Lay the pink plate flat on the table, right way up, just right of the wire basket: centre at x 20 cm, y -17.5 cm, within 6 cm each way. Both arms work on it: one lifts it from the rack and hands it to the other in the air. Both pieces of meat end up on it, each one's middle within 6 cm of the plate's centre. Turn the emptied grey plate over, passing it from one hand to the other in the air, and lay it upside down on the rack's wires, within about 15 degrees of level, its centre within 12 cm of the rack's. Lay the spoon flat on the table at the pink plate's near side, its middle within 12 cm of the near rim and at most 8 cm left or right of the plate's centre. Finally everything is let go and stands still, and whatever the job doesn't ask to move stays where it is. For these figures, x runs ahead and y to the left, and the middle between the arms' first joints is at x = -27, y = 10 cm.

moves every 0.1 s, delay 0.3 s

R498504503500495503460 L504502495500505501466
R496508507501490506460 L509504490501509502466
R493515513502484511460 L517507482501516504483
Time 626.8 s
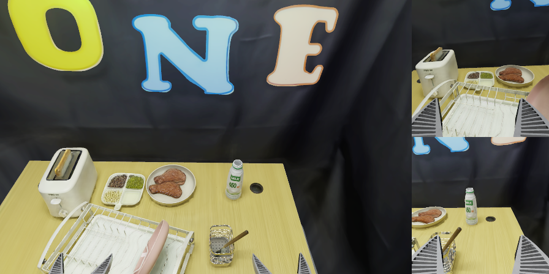C541 R555683341495535594600502505119e540632180 L427685341498538593600505499119e426629179

R491519517502479514481 L521510477501521505505
R491519519503477515489 L524512475501523505500
R491518520503477515500 L525512475501523505500
R493518521503477514500 L529513480502524506500
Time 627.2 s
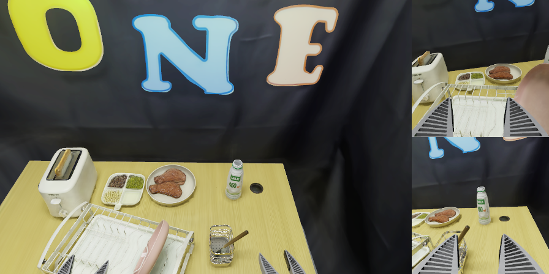C541 R553687344475532592597513522062e547642186 L431686336512536592598510483083e421624178

R494516522504476514500 L532515484502524506500
R496515523504477514500 L536517491502523506500
R494515523504477514500 L539519496502523506500
R497510520504483511500 L531514499502518504500
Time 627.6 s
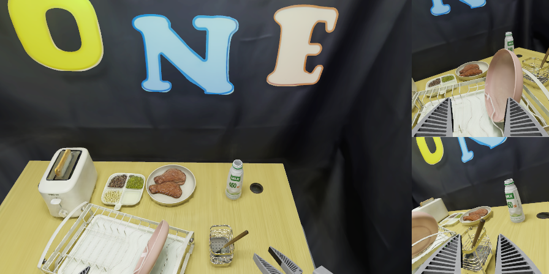C541 R549696350441520578579532552055e566661205 L441691327538537585586518453084e409619180

R501504517503489507500e524506549 L522509500502513503500
R500499510502495503500e518499523 L511505500501507502500
R504499505 L504501501
hold
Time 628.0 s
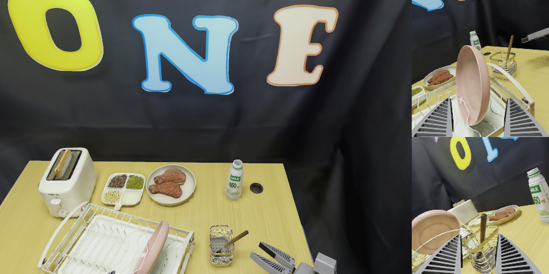C541 R545702356419505559555542572055e578671230 L453697325557538572569524432084e399625187

hold
hold
hold
hold
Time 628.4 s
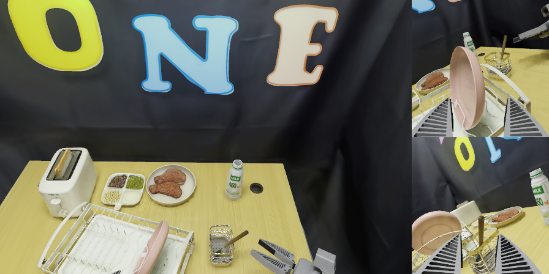C541 R546702357418503557553542574055e581671235 L455698325560539570566526430084e397627190

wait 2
R495501503 L505504505
R491502506 L510507511
R485502511 L516510521
R480503515500500500500e505499507 L520513528
R477504516e506499509 L522513531
R481503517 L522513532501499500500
R486501513 L515509525
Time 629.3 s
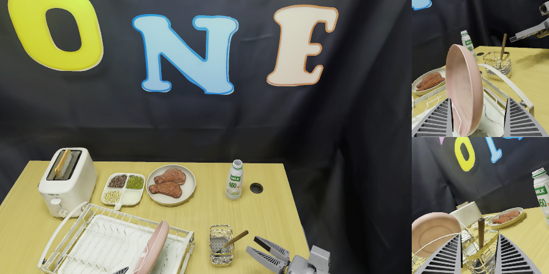C541 R541703360418502557552542574055e581671236 L461702330560539570566525429084e396633194

R490501509500500500500 L509505517
R494502504 L504503508
R498503501e504499502 L501501503
R500504500e504498501
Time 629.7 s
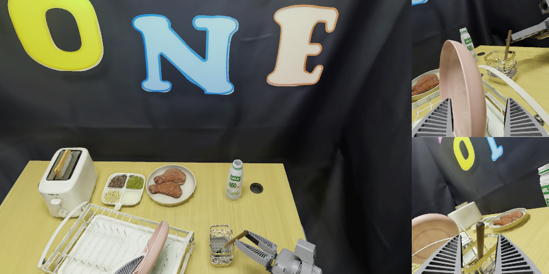C541 R534703366418502557552542574055e581672239 L469706340560539570566525429084e396644202

R501502500
hold
hold
hold
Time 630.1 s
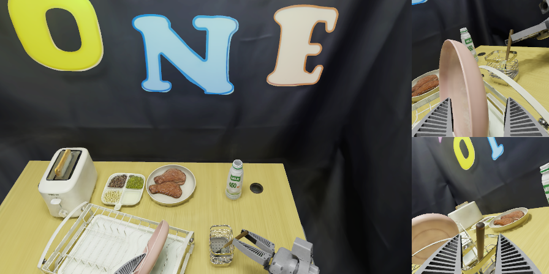C541 R533704366417502556552542574055e582672240 L469707341560538570566526430084e396646203

R500500500500500500460 L500500500500499500460
R500500500500500500460 L500500500500499500460
R500500500500500500463 L500500500500500500460
R500500500500500500488 L500500500500500500460
R500500500500500500489 L500500500500500500468
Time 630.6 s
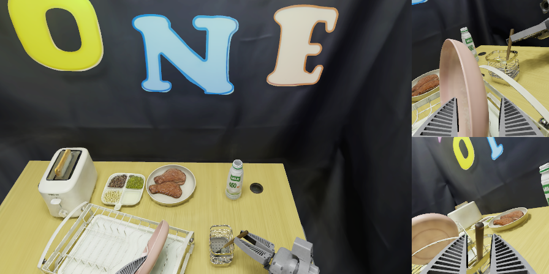C541 R533704367418503557552542574024e582672240 L469707341559539571567526430053e396646203

R500500500500500500489 L500500500500500500472
R500500500500500500489 L500500500500500500472
L500500500500500500472
hold
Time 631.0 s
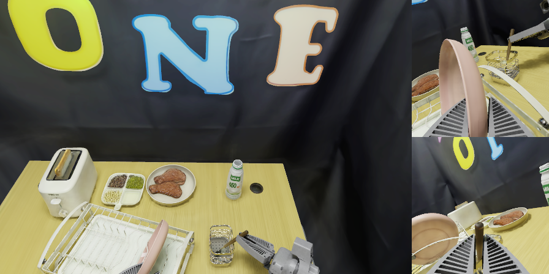C541 R533704367418503557552542574011e582671239 L469707341559539571567526430029e396646203

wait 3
R502487502497501501490 L499499500499500498490
R505474505494503502490 L498498501499500496490
R509456508489506504490 L497496501498500493490
R510445509486508505490 L496494502497500491490
R509451502484508505490 L495494502497500491490
R510462497482508505490 L495494502498500491490
R514486487480510505490 L496493502498500491490
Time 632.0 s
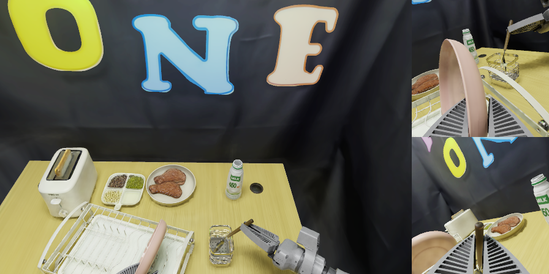C541 R537690371422505563555552565011e586669236 L468706341562536570568519430029e396646203

R516504478479511506490 L496493502498500491490
R519518472477512507490 L495493503498500490490
R521521471477513508490 L495492503498501490490
R521522471477513508490 L495492503498501491490
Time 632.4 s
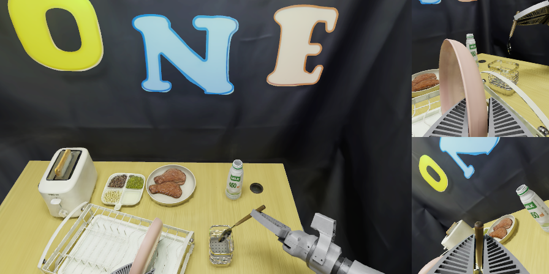C541 R543677370431515571558570541011e589665230 L466704342566531569570508429029e396647204

R522521471477513507490 L496492502498500491490
R523521471477513507490 L497492502498500493490
R524521472477513507490 L499492501499500494490
R525522473477514506490 L503491500500500496490
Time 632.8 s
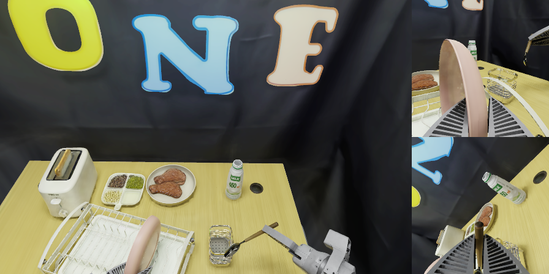C541 R552684360442532575553585505011e586663220 L464702342570525567570496429029e396649206

R525522473477514506490 L505489499
R523529474477513506490 L507484499
R522535475478513506490 L506482498
R521542477478514507490 L504479499
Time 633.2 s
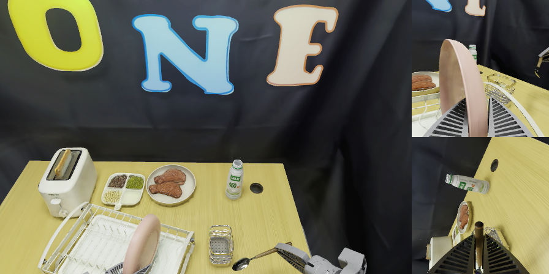C541 R561692349452550572541585468011e589655211 L465699342571521567570491429029e396649206

R520548478477514507490 L503477499
R520550479477514507490 L504475498
R519549480478513507490e520485508 L506473497
R515547485483510505490e521485510 L509471497
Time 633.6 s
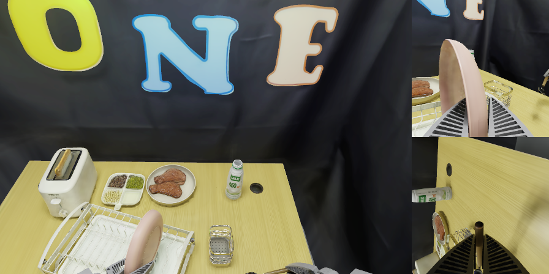C541 R569707339459567562523573436011e593648206 L467692342571521567570490429029e396647204

R513547488487507503490 L510470497
R507532495494504502490 L508476497
R505519502 L506483497
R502508504e504497503 L503492498
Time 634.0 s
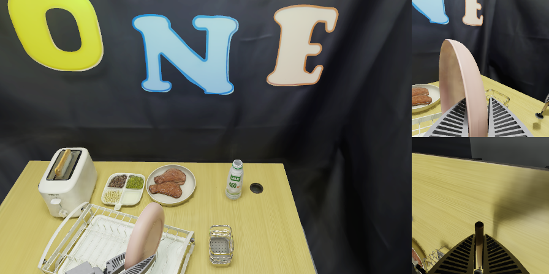C541 R575727331462579548505554416011e598644209 L469682341571521567570490429029e395644202

R501502503e505496502 L501496499
hold
hold
hold
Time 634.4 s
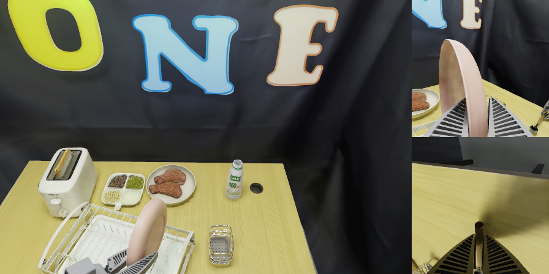C541 R577734330462580546502551414011e600644211 L471676340571521567570490429029e395642201

hold
hold
hold
hold
hold
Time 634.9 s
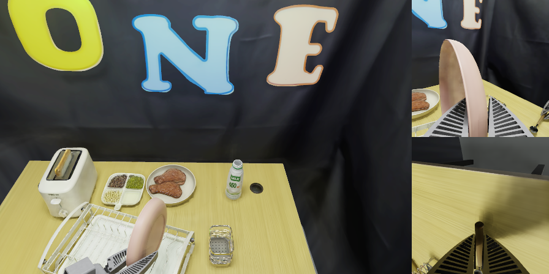C541 R577734330462580546503551414011e600644211 L471676340571521567570490429029e395642201

R500500500499501500514 L506501502504502503490
R500500500499501500513 L511503504508505506490
R501493496500500500512 L519503508514509509490
R503486494 L525504509519512512490
R507476495501498499500e506485493 L527503511521513513490
R508471495502495497500e508481493 L526502511521513513490
R506473502506490492500 L526502511521513514490
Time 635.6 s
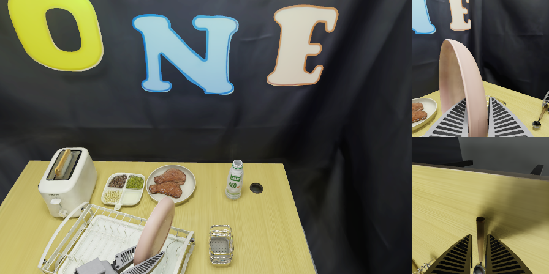C541 R577733330462580546502551414022e600643211 L477678342575519563563507423029e393645206

R502475509508486489500 L527503511521513514490
R502475517511483487500 L527503511521513514490
R503475521512482486500e514488511 L526503512521513513490
R502475523512482485500e514489512 L526502513521513513490
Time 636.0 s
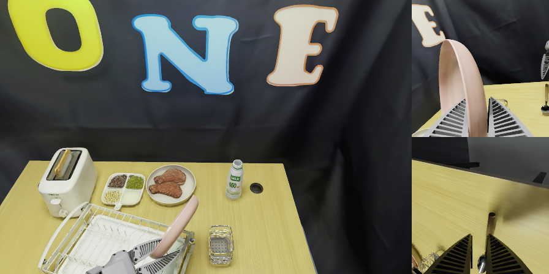C541 R580723330464580548513555417022e603638209 L487680346582518554545539420029e389652220

R501477521512481485500 L525502513522513514490
R501476522512481485500 L525502513522513514490
R503474524513482485500 L526502513521513513490
R502474525513482485500 L526501514521513513490
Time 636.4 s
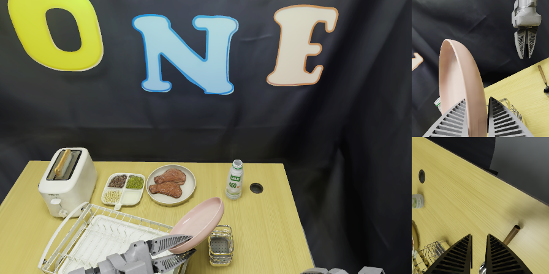C541 R582713338467579552543561434022e607634213 L498683349588520544520567429029e387657237

R502473524513482485500 L525501514521513513490
R502473525513482485500 L525501514522513513490
R502473524513481486500 L525502514522512513490
R502472524513481485500 L527501514521512513490
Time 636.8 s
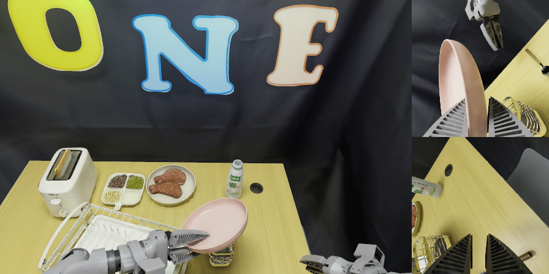C541 R583705346469576557569559458022e610634218 L509686353590526534494586449029e387660254

R504473524512482485500 L528501514520513512490
R502473525513482485500 L533505518519512511490
R503472525513482485500 L538508522517510510490
R502471524513482486500 L547512527515509509490
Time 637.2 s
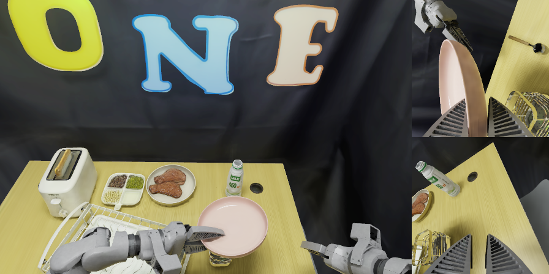C541 R583695355469573561587548488022e613634225 L520689357590535526470593478029e391661270

R502472524513483486500 L552515531513508507490
R501478519510487489500 L542509525510506504490
R500482515507491492500 L530504518507504503490
R501488510505496496500 L515502509503502502490
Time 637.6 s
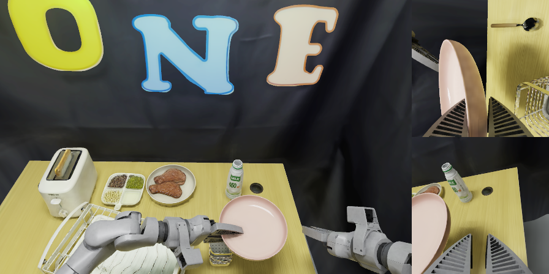C541 R585686364467568565594529518022e615634231 L535697365587543522455589504029e401661288

R502492506503499498500 L506498503
R502495503
R503496503
R503496503
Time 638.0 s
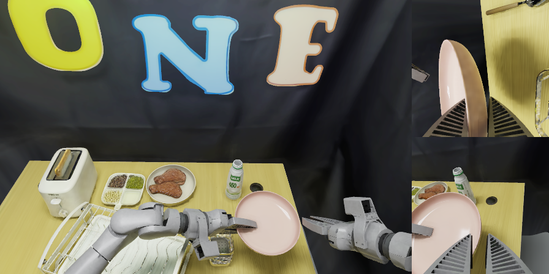C541 R584682368465566566594519530022e616632233 L545699371587544522452587513029e410660298

R503496503
R502497502
R502498502
R501499501
hold
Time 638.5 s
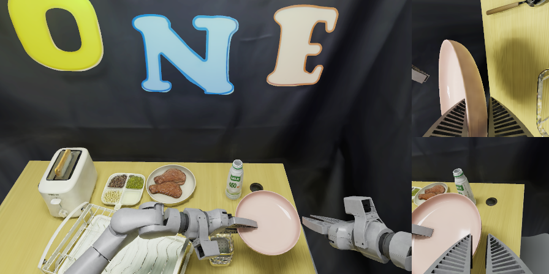C541 R584681368466566567594518530022e616632233 L545699371587545522452587513029e410660298

hold
R498504507500500500521
R495509512500500500521
R488518521499499500512
R484521527499499499500
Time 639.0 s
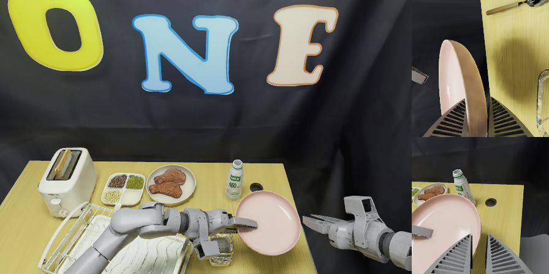C541 R585681369466566567594518530027e616632234 L545699371587545522452587513029e410660298

R486514523
R490508516
R495505507
R497502502
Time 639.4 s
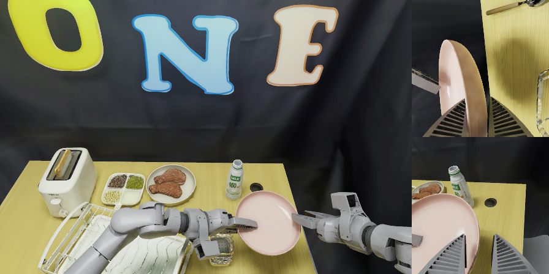C541 R581688377467567567594516530042e618631240 L545699371587545522452587513029e410660298

R497501499
R497502499
R497502499
R497502499
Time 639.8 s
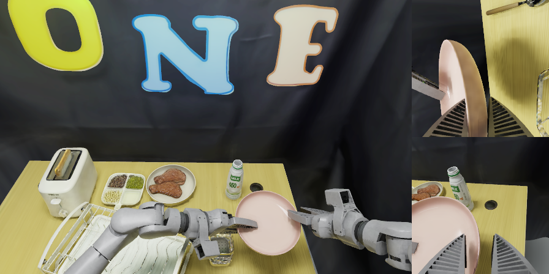C541 R580689380467567567594516530042e618630243 L545699371587545522452587513029e410660298

R499501499
hold
hold
R499501499499500500460
R499501499499500500460
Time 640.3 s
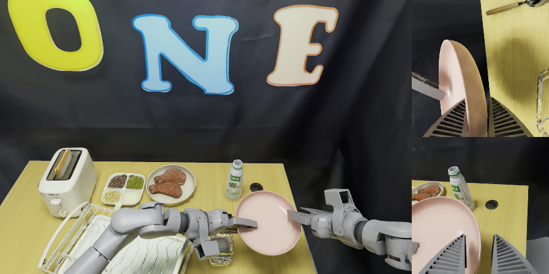C541 R580689380467567567594516530042e618630243 L545699371587545522452587513029e410660298

R501501499499500500477
hold
hold
hold
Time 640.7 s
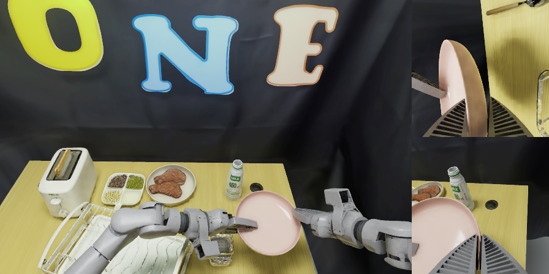C541 R580689380467567567594516530004e618629243 L546699371587545522452587513029e410660298

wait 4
L500500501500500500540
L500500501500500500540
L500500500500500500535
L500500500500500500509
hold
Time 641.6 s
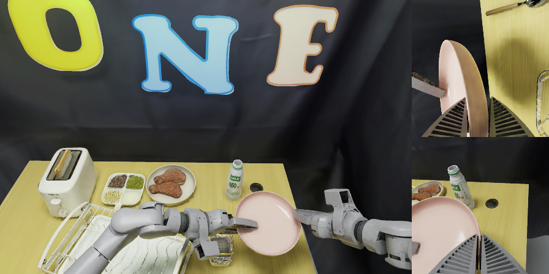C541 R580690379467567566594517530003e619629244 L545699371587545521452587513046e410660298

hold
hold
hold
L491496497
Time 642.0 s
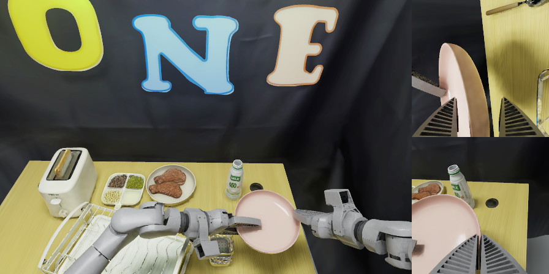C541 R579690379467568566594517530003e619629244 L545699371587545521452587513067e409660298

L481491495
L465486491
L456483487
Re498508500 L455486491498499503500
Re497509500 L458488495495497504500
R502510499499500500498 L466491508488493507500
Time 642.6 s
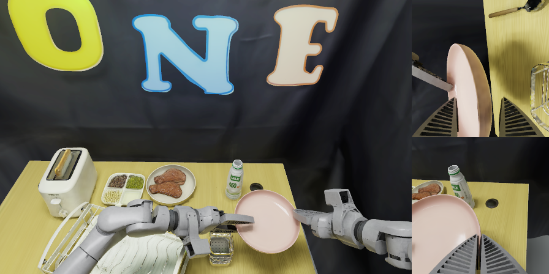C541 R579690379467567566594517530003e618629244 L537692369587543522453588513067e404659295

R503520499497500500498 L473495519483489510500
R507535498494500500498 L478492528482487512500
R510542500493500500498 L481490530481487512500
R512544501493500499498e500503516 L483488531480487511500e507466542
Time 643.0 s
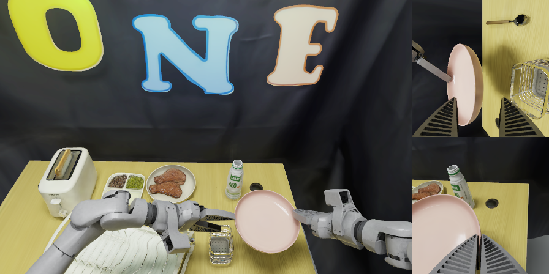C541 R580692380466568565594518530003e618631244 L522687369583552521447585498067e395654293

R511542502493500499498e499506518 L483488532480487511500e508459544
R510535506495500500498 L477486538481485512500
R511531508496500500498 L480485535480486511500
R508527507 L478483537480485511500e511414545
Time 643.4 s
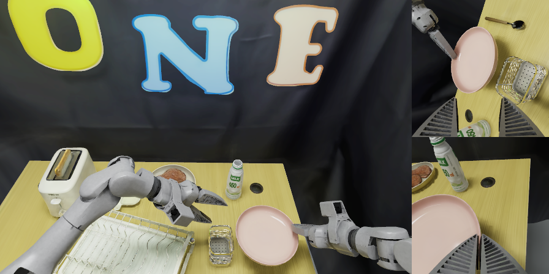C541 R583711377466575557594521527003e619630249 L515686378569570516438570464067e399643307

R506519510500500499498e493523509 L473479543482484512500
R502516510e488536504 L474474547484484512500
R496519506 L480476540482486512500e566406529
R495515504 L486475535488490509500e572422518
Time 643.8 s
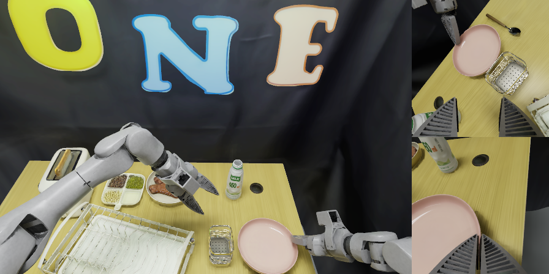C541 R587726376467579552594522526003e619630255 L508685387555584501437542434067e405618324

R497510503 L491472532495493506500e578444507
R498505503e492516501 L499477521500497503500
R498504500e493514500 L503482514503500501500
R498505497 L502495502
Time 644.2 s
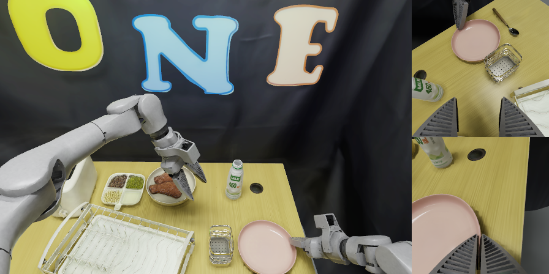C541 R587733378467578553594523526003e615639255 L500683397543589487446514417067e425590334

R498504497
R499504497
R499504497
R499504497
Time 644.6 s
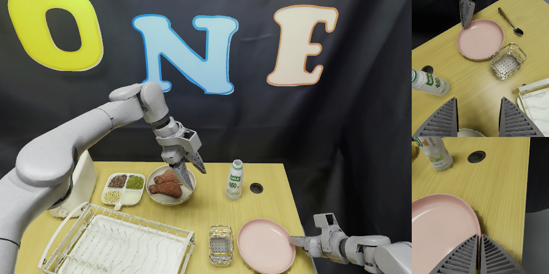C541 R586733379466578553594523526003e614642255 L501678401542590489447514416067e436584334

R499504497
R499504497
R499504497
R499504497499500500530 L499506503501493499466
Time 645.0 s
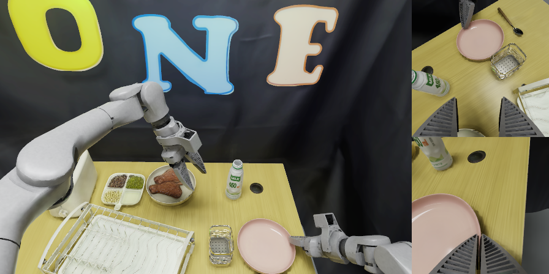C541 R586733379466578553594523526003e614642255 L501678401542590489447514416067e436583334

R499504497499500500530 L498512506501487499466
R501496494499500500521 L493520512501477499483
R504489490e500500492 L492525516502470499505
R508477484500499500500e502496483 L489529515502468500500
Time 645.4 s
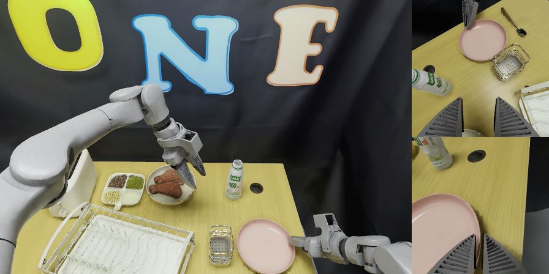C541 R586733379466578553594523526019e614642255 L501680402543590492452515414040e433583333

R510474476500498501500 L489530515502468500500
R514471474503494500500 L490531515502468500500
R517469474506491500500 L489534513501468500500
R519464477509489500500 L489536511501469500500
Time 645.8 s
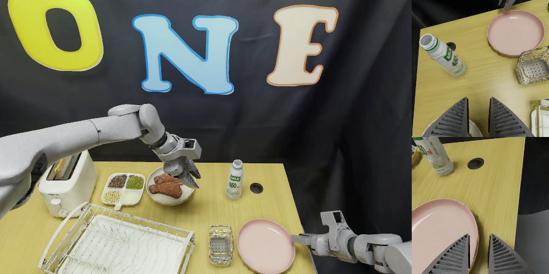C541 R590724377467577555594522527030e615641251 L500689408544589512490519402032e420581331

R521461479511488500500 L489537510501469500500
R516470484509490501500e496501479 L489539509500469500500e503547504
R513481489506494501500 L490540508500469500500e509553504
R507489497504498501500 L489547504499469500500
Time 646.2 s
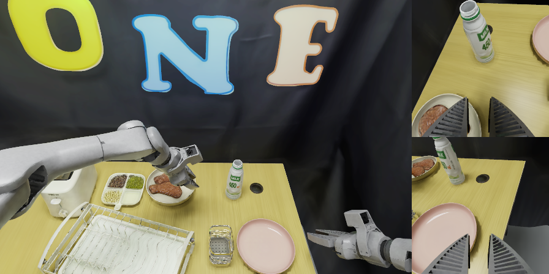C541 R599706370460570559590516541030e616636240 L498699416536587534535522409032e417589332

R502496500 L492545504500470500500
L495534503500477500500
L499524500499485500500
L501511500500493500500
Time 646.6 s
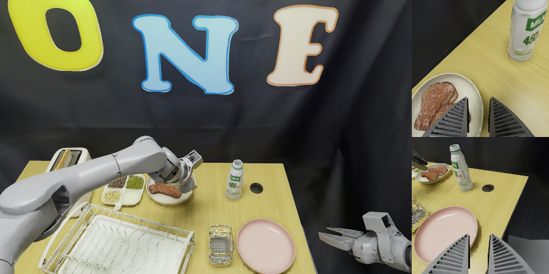C541 R603699367455566561586514549030e615636235 L494711423518585549572523434032e421605333

L502505499
hold
hold
hold
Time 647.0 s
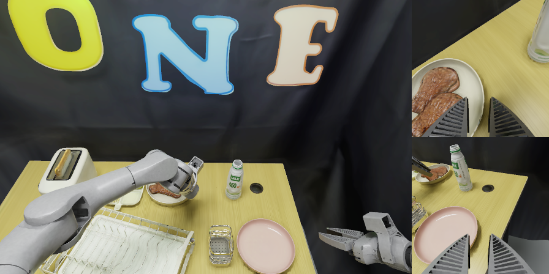C541 R603699367455565561586514549030e615636235 L494719423509585552583523448032e427614333

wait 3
L500505503
L500510505
L501518506
L502523507
L502525509
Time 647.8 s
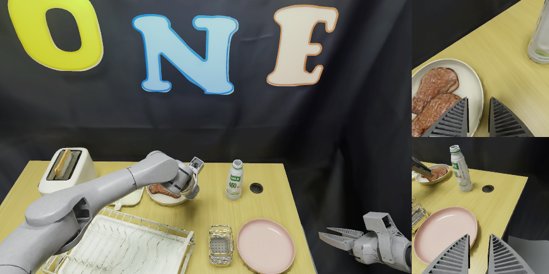C541 R603699367455565561586514549030e615636235 L494720424509585552583523449032e428615333

L502525511
L502518508
L503511505
L501505502
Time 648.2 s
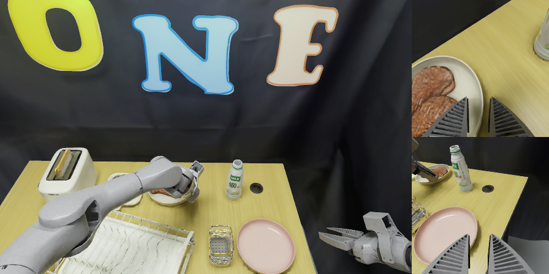C541 R603699367455565561586514549030e615636235 L494729428509585552583523449032e434616333

L500502501
hold
hold
hold
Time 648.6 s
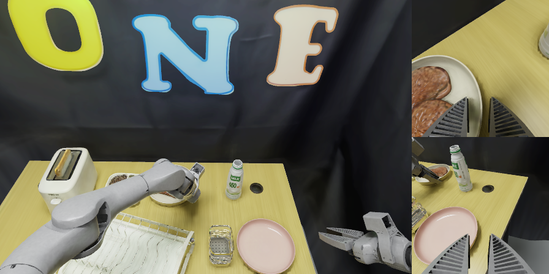C541 R603699367455565561586514549030e615636235 L495733430509585552583523449032e439617333

hold
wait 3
L500500500499500500468
L500500500499500500468
L499499500500500501486
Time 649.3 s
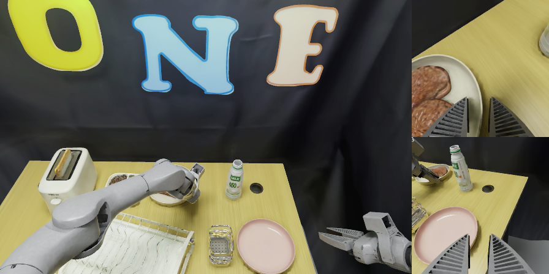C541 R603699367455565561586514549030e615636235 L495733430509585552583523449032e439617333

L499500499500500501495
L500501499500500500496
hold
hold
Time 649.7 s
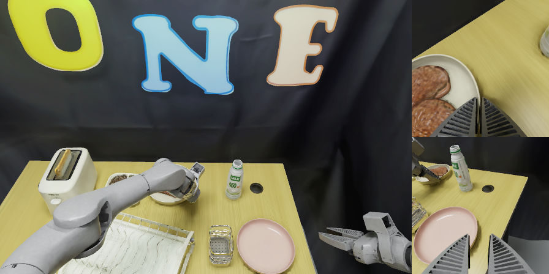C541 R603699367455565561586514549030e615636235 L495733430508585552583523449005e440617333

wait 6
L504500495500498500496
L507499489500496500496
L513500479499493500496
L515502472499491500496
L516503468499490500496
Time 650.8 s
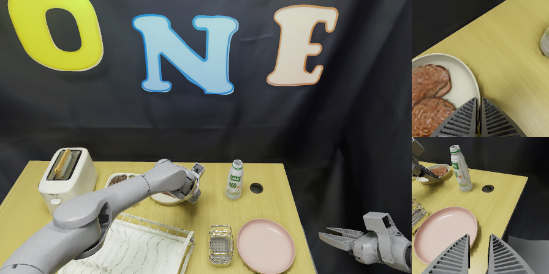C541 R603699367455565561586514549030e615636235 L496732429507585552584523451005e440618332

L516503467500490500496
L513502474500492500496
L511502480500495499496
L507501490
